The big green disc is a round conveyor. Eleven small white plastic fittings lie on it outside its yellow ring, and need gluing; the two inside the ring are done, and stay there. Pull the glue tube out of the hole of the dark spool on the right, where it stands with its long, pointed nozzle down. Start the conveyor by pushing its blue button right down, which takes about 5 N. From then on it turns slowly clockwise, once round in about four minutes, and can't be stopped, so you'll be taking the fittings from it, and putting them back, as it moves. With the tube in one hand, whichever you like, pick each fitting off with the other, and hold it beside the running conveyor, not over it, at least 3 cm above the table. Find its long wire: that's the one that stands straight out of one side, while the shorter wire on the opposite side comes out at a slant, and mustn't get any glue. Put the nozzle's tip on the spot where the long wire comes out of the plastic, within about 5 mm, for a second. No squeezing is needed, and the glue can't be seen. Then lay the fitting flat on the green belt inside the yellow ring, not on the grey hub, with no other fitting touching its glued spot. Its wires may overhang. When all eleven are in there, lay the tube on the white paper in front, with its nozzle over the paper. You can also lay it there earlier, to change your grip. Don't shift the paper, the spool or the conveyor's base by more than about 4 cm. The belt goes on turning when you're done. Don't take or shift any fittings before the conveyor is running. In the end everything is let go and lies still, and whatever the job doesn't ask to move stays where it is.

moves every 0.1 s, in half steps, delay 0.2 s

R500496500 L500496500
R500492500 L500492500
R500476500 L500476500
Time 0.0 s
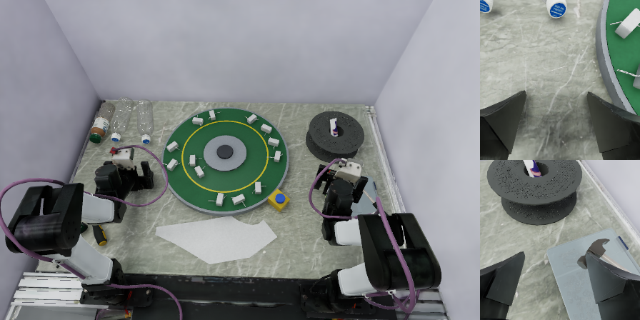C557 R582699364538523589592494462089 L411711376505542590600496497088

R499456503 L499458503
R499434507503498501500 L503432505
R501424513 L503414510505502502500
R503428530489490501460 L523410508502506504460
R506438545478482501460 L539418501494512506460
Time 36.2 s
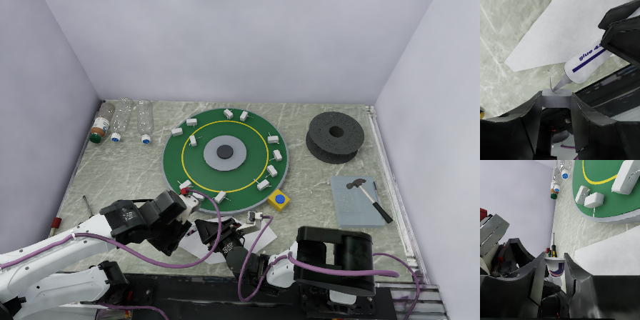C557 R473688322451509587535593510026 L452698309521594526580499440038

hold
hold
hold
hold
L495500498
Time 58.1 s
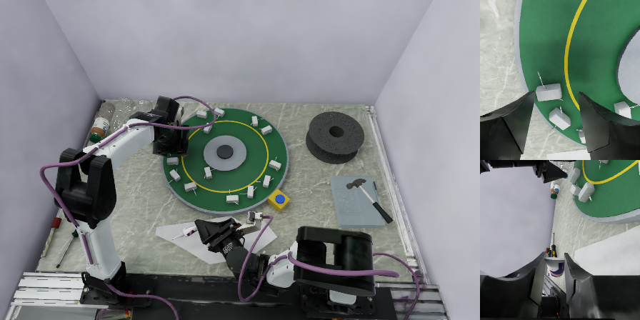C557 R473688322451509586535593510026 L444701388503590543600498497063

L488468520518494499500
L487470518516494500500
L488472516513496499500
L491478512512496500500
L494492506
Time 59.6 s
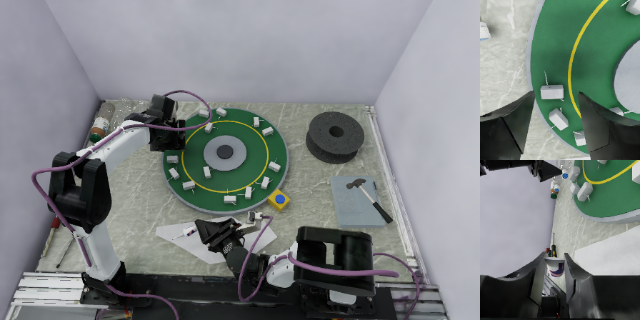C557 R473688322451509586535593510026 L442697391501585552600497502063

L498506496496502500500
L496508497494502501500
L490522494489502501500
L484538493486502503500
L484552493486502503500
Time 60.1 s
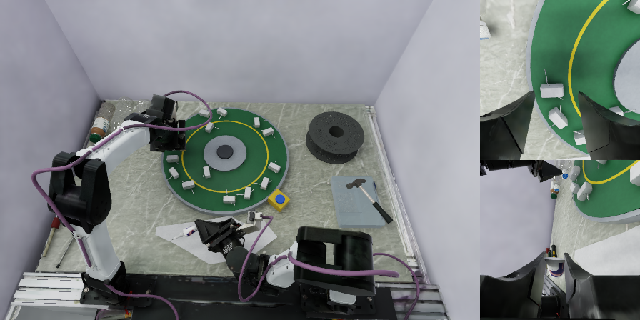C557 R473688322451509586535593510026 L442697391501586552600497502063

L488562495486502503500
L494554494489504501500
L499544498494504501500
L499532503
L500524509
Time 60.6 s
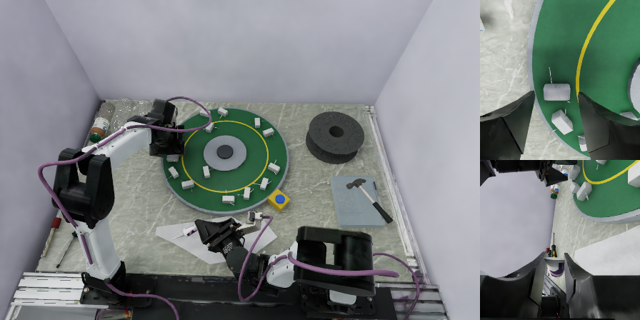C557 R473688322451509586535593510026 L440703389499589546600499503063

L500524509499504498493
L500526509499504498493
L499526507497504499489
L499524507497504499493
L499520507497504499488
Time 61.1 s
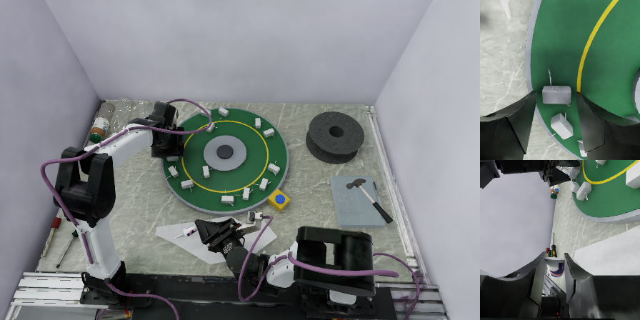C557 R473688322451509586535593510026 L440706390499589547600499503056

L499516507497504499492
L499512507499504498460
L500512509499504498460
L500502509499504498462
L502494508499504498462
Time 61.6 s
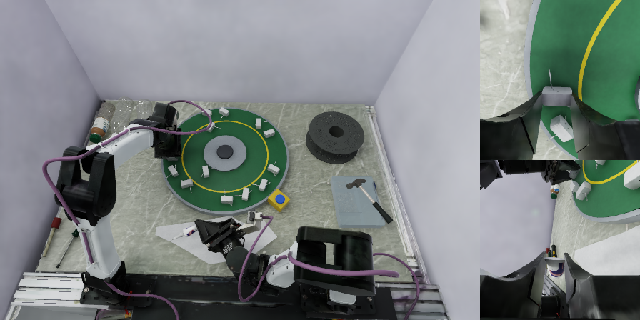C557 R473688322451509586535593510026 L440708390499589546600500503038

L501454506499504498462
L501418506
L501392497497506499490
L499382482496510502490
L497414445492514502490
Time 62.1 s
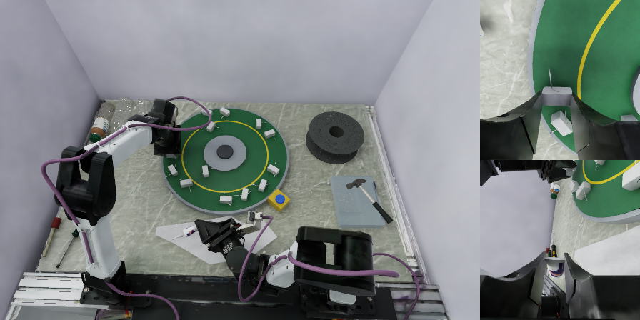C557 R473688322451509586535593510026 L440705391499589546600500503038

L498438417492520502490
L501462399492522502490
L505484392492526502490
L507498396494526501490
L513504399494528501490
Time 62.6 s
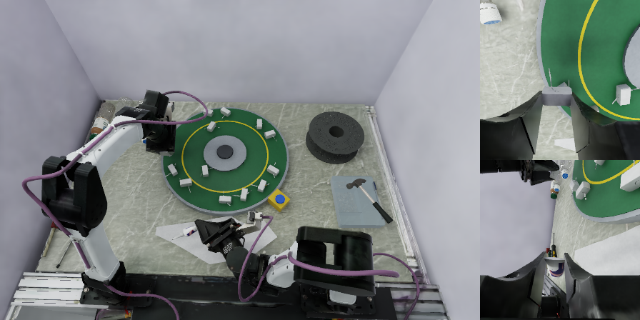C557 R473688322451509586535593510026 L438692383500590543600501496038

L517502406497528499490
L519496414501528497490
L517496415503528496490
L517496415503528496490
L516494413503528496490
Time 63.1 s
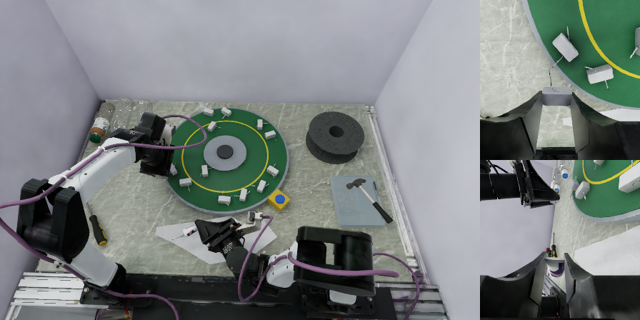C557 R473688322451509586535593510026 L437696362503593536599503483038

L516492413501526497490
L516492413500526496490
L514494410498526496490
L510498403495526498490
L507500396493528499490
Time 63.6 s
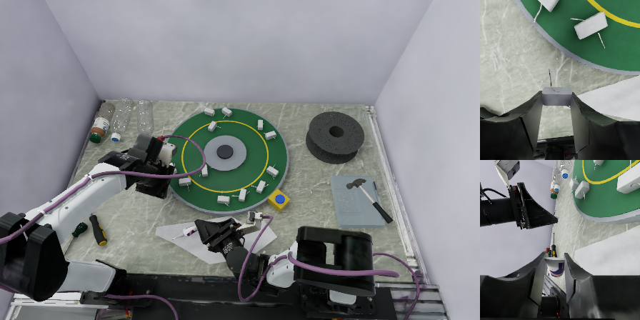C557 R473688322451509586535593510026 L438696346509593537595502470038

L506500394491528500490
L505502392491526500490
L505504392489526501490
L502506392489526501490
L499506391487524501490
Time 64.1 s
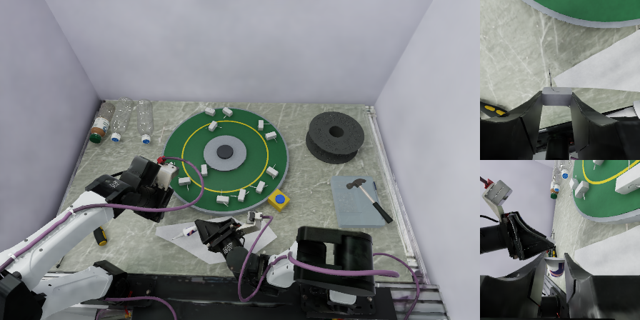C557 R473688322451509586535593510026 L439695329515592535590502457038

L499506395487520501490
L499506419488514502490
L508510432488512502490
L514512447489508504490
L514512456490506503490
